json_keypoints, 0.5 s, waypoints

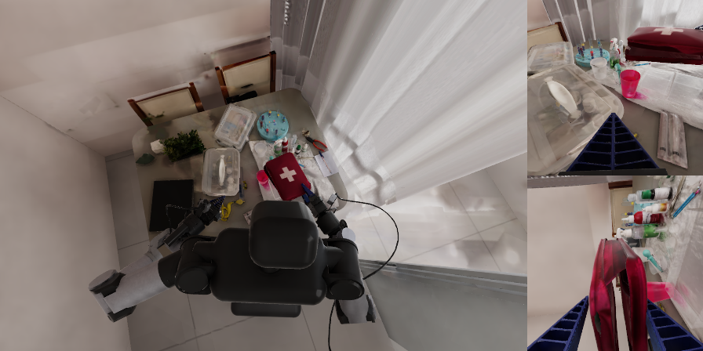R 315 -159 170, 87 49 -8, -9 0 -100, 62. L 257 203 179, 75 -59 -29, -62 -78 0, 0. Camera 34 20 1237, 30 0 -95, 3 -100 0
{"right": {"points": [210.7, -217.9, 179.2, 318.5, -159.0, 211.1, 311.1, -158.8, 129.0]}, "left": {"points": [166.4, 274.4, 214.1, 250.3, 195.3, 179.3, 262.7, 211.0, 179.3]}}

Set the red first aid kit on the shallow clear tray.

{"right": {"points": [196.5, -238.5, 125.4, 307.9, -190.0, 133.7, 302.9, -189.8, 91.6]}, "left": {"points": [166.6, 274.4, 214.2, 250.2, 195.1, 179.4, 262.9, 211.1, 179.3]}}
